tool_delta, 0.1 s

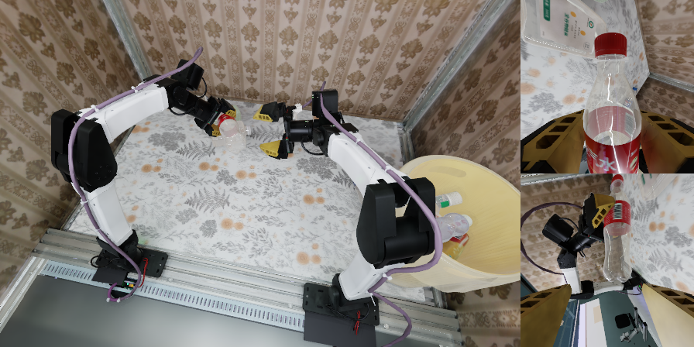R 3 494 449, -95 24 18, 19 95 -25, 93. L -108 572 561, 64 74 21, 62 -66 43, 58. Camera 751, 0 84 54, 100 0 0

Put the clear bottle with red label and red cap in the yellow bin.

R500505514502493501501 L475527485488496508459
